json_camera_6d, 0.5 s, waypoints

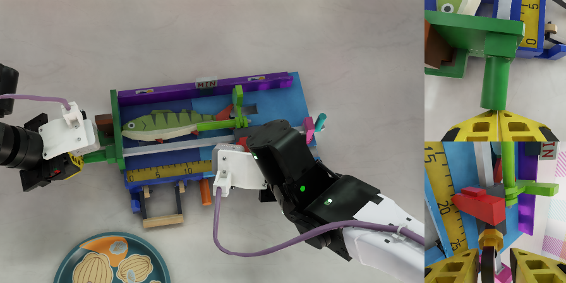R 88 7 817, -14 -36 92, -1 -93 -37, 24. L -216 33 837, 51 20 83, 28 88 -39, 0. Camera 859, 4 -41 -91
{"right": {"position": [0.088, 0.007, 0.817], "rotation": [-0.991, 0.063, -0.122, -0.014, -0.930, -0.367], "gripper": 0.024}, "left": {"position": [-0.216, 0.033, 0.837], "rotation": [0.812, -0.431, -0.393, 0.279, 0.879, -0.386], "gripper": 0.000}}

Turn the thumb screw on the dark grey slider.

{"right": {"position": [0.090, 0.011, 0.820], "rotation": [-0.991, 0.066, -0.118, -0.020, -0.934, -0.356], "gripper": 0.024}, "left": {"position": [-0.216, 0.033, 0.837], "rotation": [0.813, -0.431, -0.391, 0.280, 0.879, -0.387], "gripper": 0.000}}
